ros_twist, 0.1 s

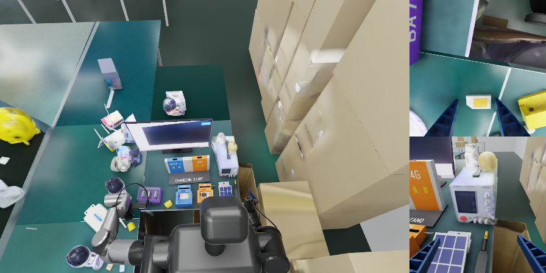R 344 -205 134, 95 17 -26, 18 -98 -1, 101. L 287 491 12, 0 0 -100, -98 -20 0, 45. Camera -94 36 1450, 55 -3 -83, -5 -100 0

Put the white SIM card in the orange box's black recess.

right_twist: {linear: {x: 0.000, y: 0.000, z: 0.000}, angular: {x: 0.00, y: 0.00, z: 0.00}}
right_gripper: {position: 0.101}
left_twist: {linear: {x: 0.005, y: 0.004, z: 0.000}, angular: {x: 0.02, y: -0.02, z: 0.01}}
left_gripper: {position: 0.040}
